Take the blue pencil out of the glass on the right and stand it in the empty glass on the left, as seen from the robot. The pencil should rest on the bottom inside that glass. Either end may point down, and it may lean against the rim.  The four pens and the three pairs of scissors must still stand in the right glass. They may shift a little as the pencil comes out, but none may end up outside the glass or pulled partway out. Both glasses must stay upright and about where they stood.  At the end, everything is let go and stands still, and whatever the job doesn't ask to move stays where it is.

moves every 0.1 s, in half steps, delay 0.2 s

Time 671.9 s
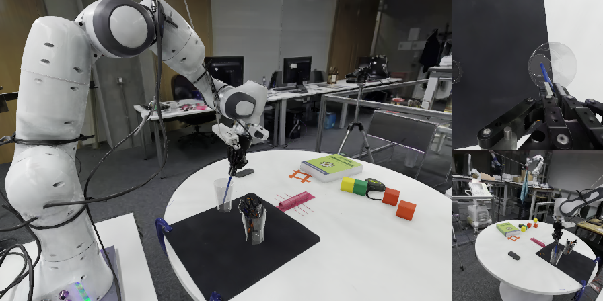C521 R502607461473596499456489589007e441485393

R504498502
hold
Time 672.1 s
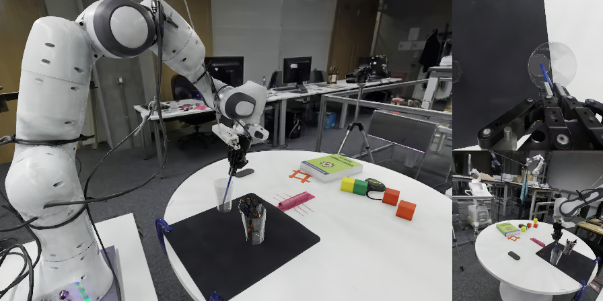C521 R502607461473596499456489589007e441485393

hold
hold
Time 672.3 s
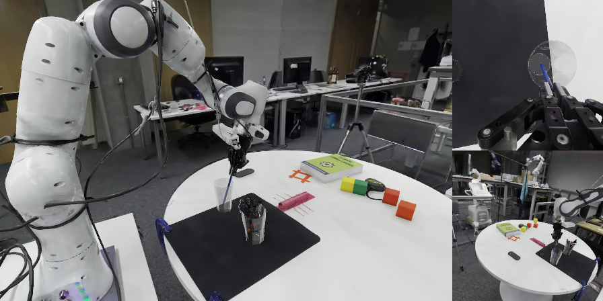C521 R503607461474596499456489589007e441485393

hold
hold
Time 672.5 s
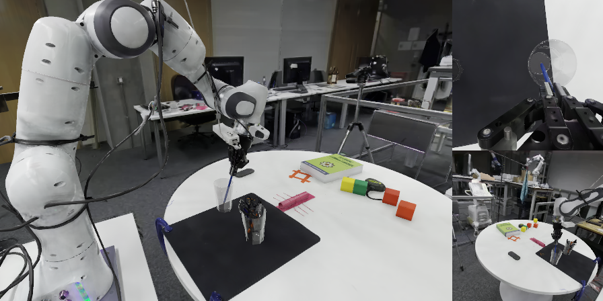C521 R503607461474596499456489589007e441485394

R498498498498502502540
R498498498498502502540
R500492498498502502540
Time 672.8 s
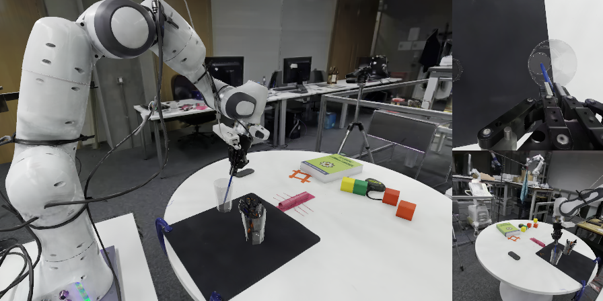C521 R503607461474596499456489589008e441485394

R500486500498500502540
R502472500500500500540
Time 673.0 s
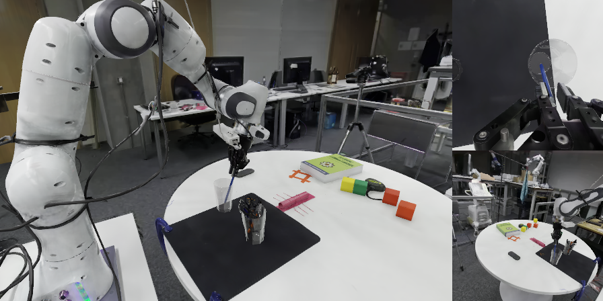C521 R503607461474596499456489589022e441485394

R506460499500500500540
R510438497498502500535
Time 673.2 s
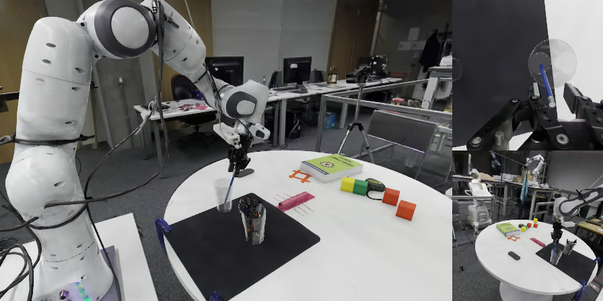C521 R504606462473596499456489589040e441485394

R512420495498502500527
R513406493498502500518
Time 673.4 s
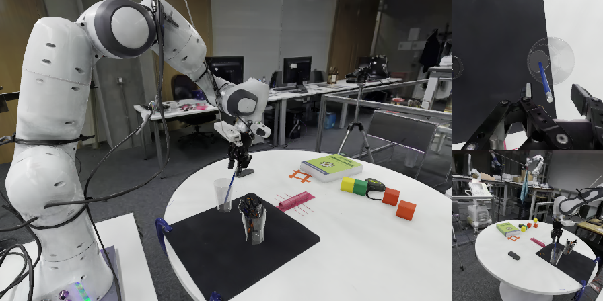C521 R504604462473596499456489589058e441485394

R513400493498502500509
R509416491
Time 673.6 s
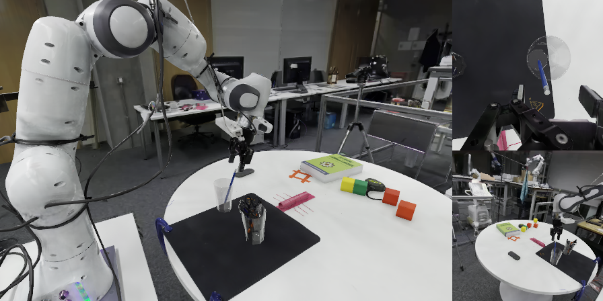C521 R506599463473596499456489589075e440485393

R505436489
R501462488
